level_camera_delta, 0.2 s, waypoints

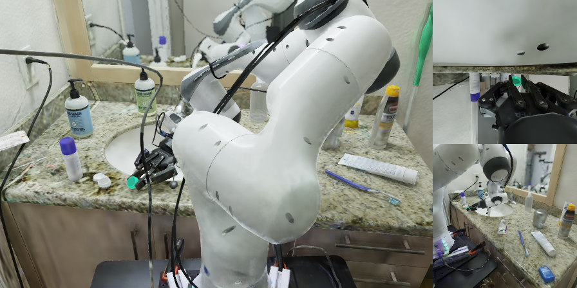R -203 557 711, -65 31 -69, 72 -1 -69, 30. Camera 577, 0 53 85, 100 0 0

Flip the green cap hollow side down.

R500500500500500500521
